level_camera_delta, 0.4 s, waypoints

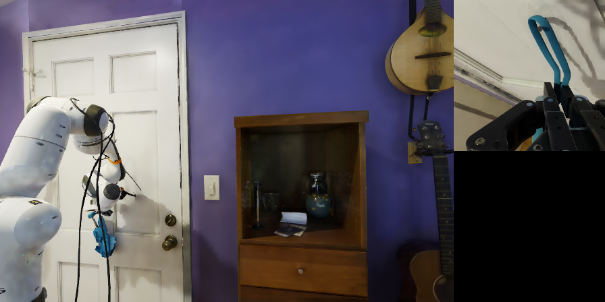R -698 320 1180, -59 43 69, 73 64 23, 12. Camera -97, 0 1 100, 100 2 0

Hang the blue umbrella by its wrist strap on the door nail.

R510507509511501493514
